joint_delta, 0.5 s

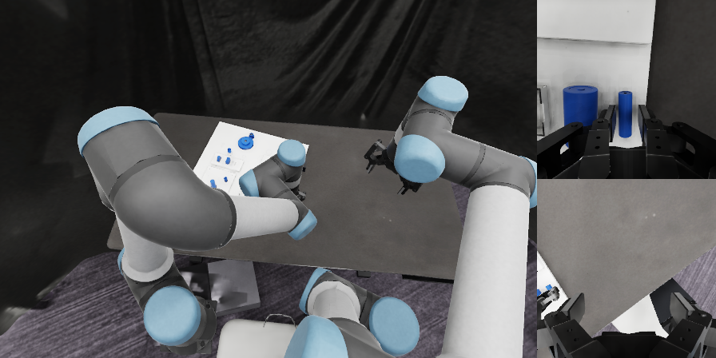R joints -205 -116 116 -89 -90 17, 330 -253 307, -2 1 -100, -66 -75 1, 85. L joints -230 -75 127 -141 -90 -38, 394 -10 34, 0 0 -100, -21 -98 0, 24. Camera -87 49 963, 52 0 -85, 4 -100 3

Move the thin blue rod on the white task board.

L500502503498500500476
